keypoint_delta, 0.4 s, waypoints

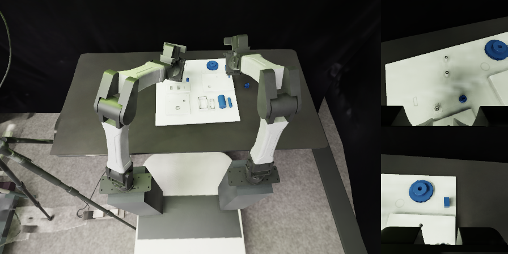R 179 749 669, -6 74 67, 100 0 10, 10. L -71 764 657, 17 70 70, 97 1 -24, 30. Camera 830, -1 89 46, 100 1 0

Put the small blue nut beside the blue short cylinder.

R554502455517502500498502497 L546509506494501501502502497
